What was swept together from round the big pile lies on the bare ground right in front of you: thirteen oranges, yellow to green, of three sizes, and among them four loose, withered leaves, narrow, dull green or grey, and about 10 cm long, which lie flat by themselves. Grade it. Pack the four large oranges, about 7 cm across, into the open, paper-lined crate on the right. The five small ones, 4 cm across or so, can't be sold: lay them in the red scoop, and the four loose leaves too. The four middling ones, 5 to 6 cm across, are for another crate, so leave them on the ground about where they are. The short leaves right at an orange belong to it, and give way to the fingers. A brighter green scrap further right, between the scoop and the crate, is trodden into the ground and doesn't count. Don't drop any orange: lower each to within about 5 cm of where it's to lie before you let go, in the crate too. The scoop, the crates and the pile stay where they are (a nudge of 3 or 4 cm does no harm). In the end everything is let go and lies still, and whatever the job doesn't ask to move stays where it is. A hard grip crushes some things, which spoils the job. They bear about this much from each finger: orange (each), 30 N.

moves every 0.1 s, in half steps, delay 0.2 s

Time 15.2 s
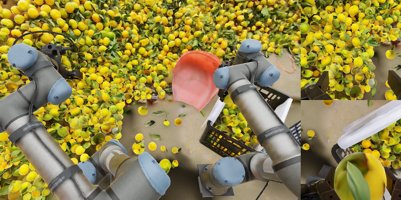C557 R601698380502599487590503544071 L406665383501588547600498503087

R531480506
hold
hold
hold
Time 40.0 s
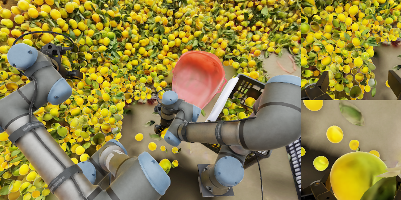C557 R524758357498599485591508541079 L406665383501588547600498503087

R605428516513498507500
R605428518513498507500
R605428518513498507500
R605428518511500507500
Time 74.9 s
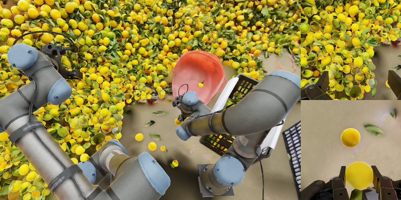C557 R555773394507598516573484567040 L406665383501588547600498503087

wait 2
R497500508
R491502529
R487504562
R483508597
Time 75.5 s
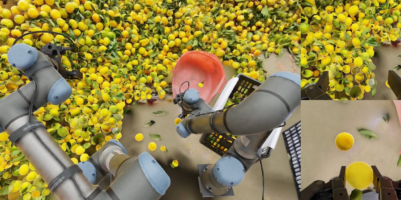C557 R555773396507598516573484567040 L406665383501588547600498503087

R486514626
R493524652498500500500
R506534674
R522546689
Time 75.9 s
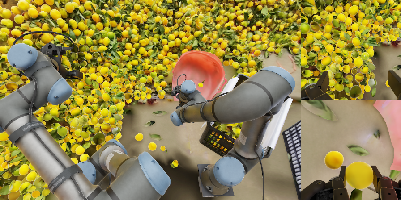C557 R552775416507598516573484567040 L406665383501588547600498503087

R541558695
R561568692
R580576686
R596582672
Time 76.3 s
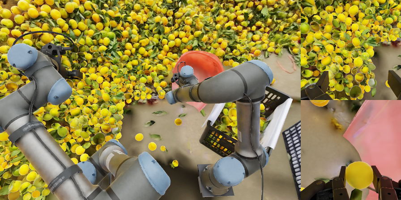C557 R558784451507598516573484567040 L406665383501588547600498503087

R607586655
R610586630
R605578609
R594568584
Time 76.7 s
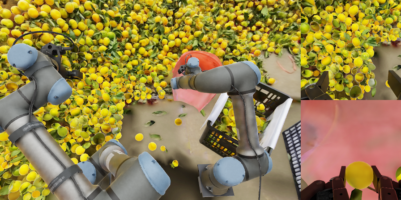C557 R576799480507598516573484567040 L406665383501588547600498503087

R575554558
R548536533
R521518512
R506506501
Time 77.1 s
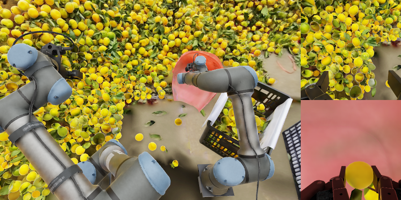C557 R590809493507599516573484567040 L406665383501588547600498503087

hold
hold
hold
R500502500500500500514
R500502500500500500514
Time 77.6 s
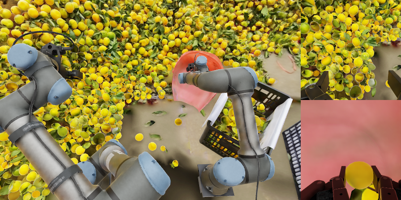C557 R591809493507599516573484567040 L406665383501588547600498503087

R495478491500500500513
R492452483
R477422454494506503500
R462410436489512507500
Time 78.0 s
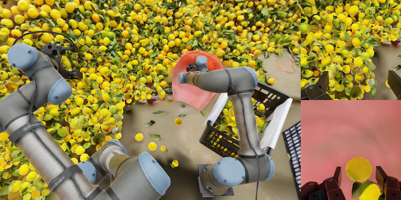C557 R591807491507599515573485567054 L406665383501588547600498503087

R452408413485518510500
R449414411485518510500
R449422405485518508500
R447422406485518508500
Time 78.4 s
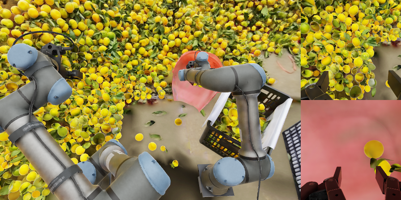C557 R583790476503600505580495560054 L406665383501588547600498503087

R465450438491512505500
R483474474496506502500
R498498502
R498498502
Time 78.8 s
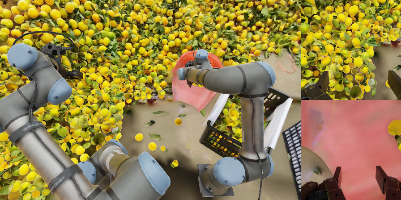C557 R577782466500600500584500554054 L406665383501588547600498503087

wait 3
R485502494
R446508472
R390516438
R339522398
R306528357
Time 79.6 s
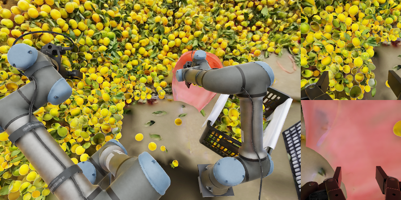C557 R569784461500600499584500554054 L406665383501588547600498503087

R295530316
R305530281
R328526252
R365524236
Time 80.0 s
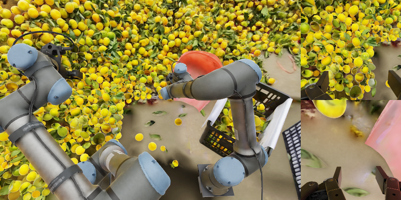C557 R534789431500600500584500554054 L406665383501588547600498503087

R405516233
R446512246
R481504271
R508500306
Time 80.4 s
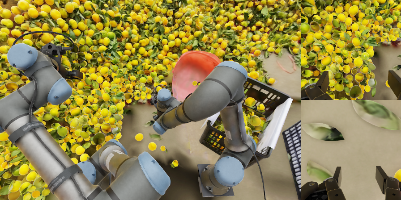C557 R514793378500600500584500554054 L406665383501588547600498503087

R522496344
R525496388
R518498433
R509498473
